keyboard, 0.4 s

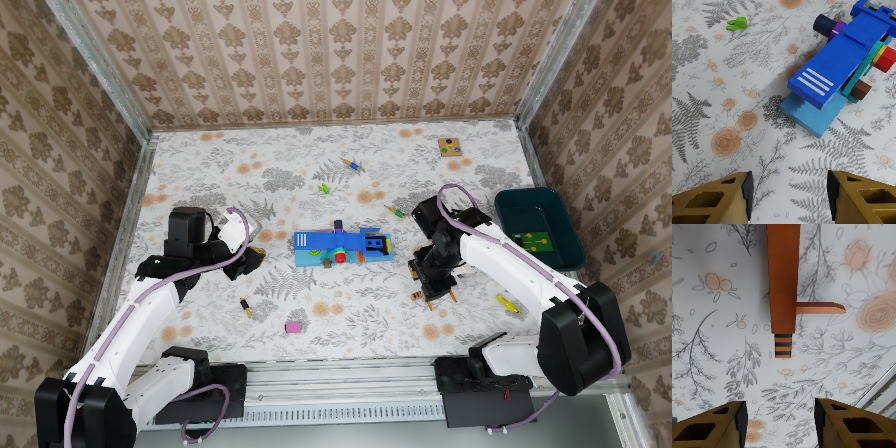R 167 843 320, -18 98 -6, 34 0 -94, 36. L -199 787 393, 54 66 51, 68 0 -73, 39. Camera 939, -2 87 49, 100 2 0

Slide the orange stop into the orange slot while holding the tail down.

R> a10 f26 w10 i3 e1 j1 L> r1 w1 i1 x1
